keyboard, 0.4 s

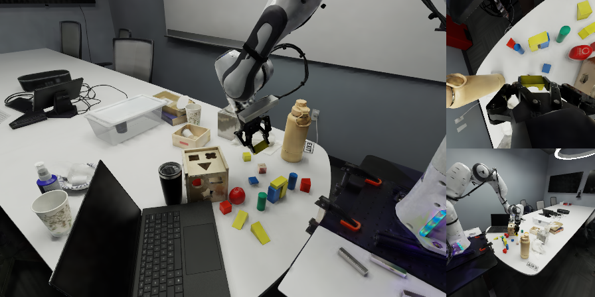R 146 473 763, 41 91 -11, -83 32 -46, 61. Camera 609, 1 54 84, 100 -2 0

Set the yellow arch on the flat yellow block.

> d37 s66 k23 q2 l7 x40
